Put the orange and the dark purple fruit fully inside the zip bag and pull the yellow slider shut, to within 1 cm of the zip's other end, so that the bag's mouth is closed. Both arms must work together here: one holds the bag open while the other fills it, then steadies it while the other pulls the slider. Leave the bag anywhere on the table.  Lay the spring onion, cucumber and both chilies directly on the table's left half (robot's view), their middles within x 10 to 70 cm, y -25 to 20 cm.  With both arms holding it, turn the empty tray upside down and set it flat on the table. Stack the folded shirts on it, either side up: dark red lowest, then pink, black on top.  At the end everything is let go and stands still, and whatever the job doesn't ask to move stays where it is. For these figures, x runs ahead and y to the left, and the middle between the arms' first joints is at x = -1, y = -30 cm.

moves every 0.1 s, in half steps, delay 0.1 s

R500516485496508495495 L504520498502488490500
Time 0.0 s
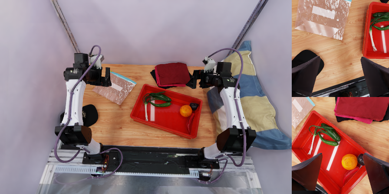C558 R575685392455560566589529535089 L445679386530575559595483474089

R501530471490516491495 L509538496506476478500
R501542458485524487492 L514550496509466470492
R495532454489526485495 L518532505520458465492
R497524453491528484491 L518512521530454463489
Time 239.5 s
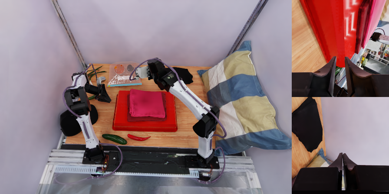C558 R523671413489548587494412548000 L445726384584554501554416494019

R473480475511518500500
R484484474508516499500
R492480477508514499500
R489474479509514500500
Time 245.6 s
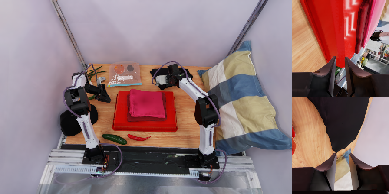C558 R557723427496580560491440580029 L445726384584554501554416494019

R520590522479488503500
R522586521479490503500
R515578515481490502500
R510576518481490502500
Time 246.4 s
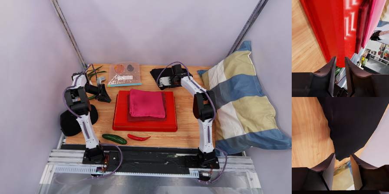C558 R564737433495585552487448584033 L445726384584554501554416494019

R496556506490496502500
R497556503488496503500
R498556505491496504500
R497560508491496504500
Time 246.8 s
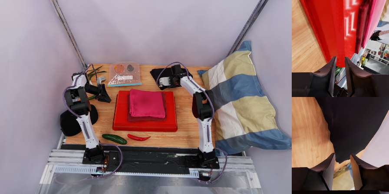C558 R564739435495586551487449585033 L445726384584554501554416494019

R498562510491496504500
R498558510491498504500
R496550511493498505500
R497542508493498505500
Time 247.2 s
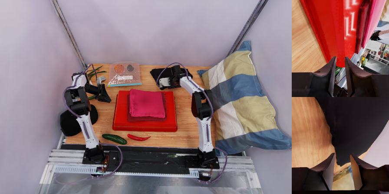C558 R564742435495587550486450586033 L445726384584554501554416494019

R496538506495498504500
R498538505495498504500
R497540503493498505500
R497536503495498502500
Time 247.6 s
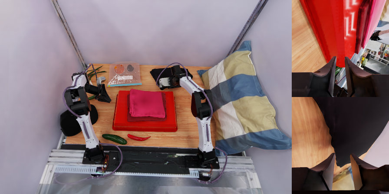C558 R564744436494587550486450586033 L445726384584554501554416494019

R498524501
R498508501
R497494503
R497492503
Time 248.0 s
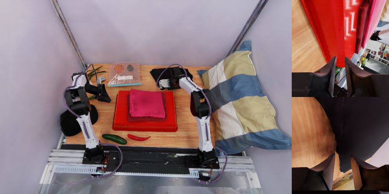C558 R564748436493588547487453587033 L445726384584554501554416494019

R498492501
R500494500
R500494500
R500494500
R500496500
R502496499
R502496499
R502496499
R500496500
R502496499
R502496499
R502502499
R500506500
R500506500
R502508499
R503508497
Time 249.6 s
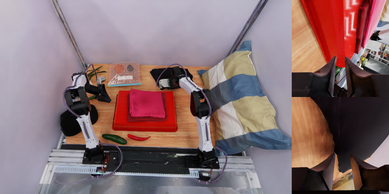C558 R564748436493587548486452586033 L445726384584554501554416494019

R503508497
R503508497
R502510495
R502510495
R502510495
R502510495
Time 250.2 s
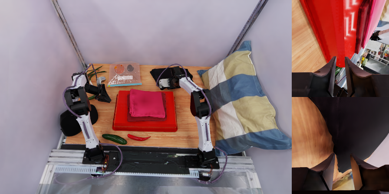C558 R563748437493587549486451586033 L445726384584554501554416494019

R502510495
R502508495
R500506496
R500506496
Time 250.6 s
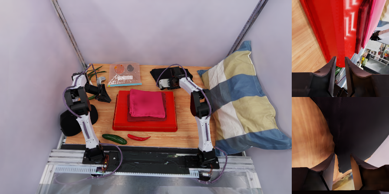C558 R564748436493587548486451586033 L445726384584554501554416494019

hold
hold
hold
hold
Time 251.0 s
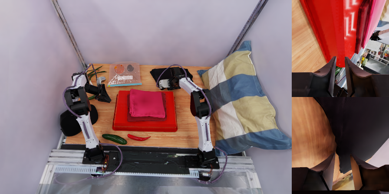C558 R564749436493588547486452587033 L445726384584554501554416494019

hold
R500502504501500502488
R499506507501500502488
R499508507500500500479
R499510507500500500487
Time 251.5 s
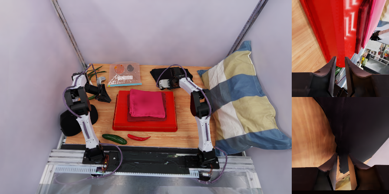C558 R564749436493588548486452587020 L445726384584554501554416494019

R498512505500500500481
R498512505500500500489
R498512505498500501491
R498512505498500501491
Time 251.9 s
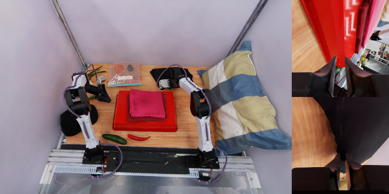C558 R564749436493587548486452586009 L445726384584554501554416494019

R500512504498500501491
R498512505
R497510503
R499510503
R499510498
R500510496
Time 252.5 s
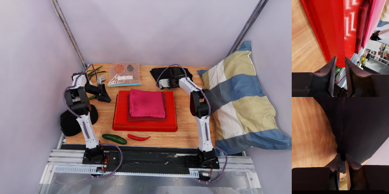C558 R563749437493587549486451586009 L445726384584554501554416494019

R500508496
R500508496
R500508496
R500506496
R500506496
R500506496
R500506496
R500504496
R500504496
R500504496
R500504496
R500504496
R500504496
R500504496
R499476494503500501491
R500448489507500501491
R498404486512500501491
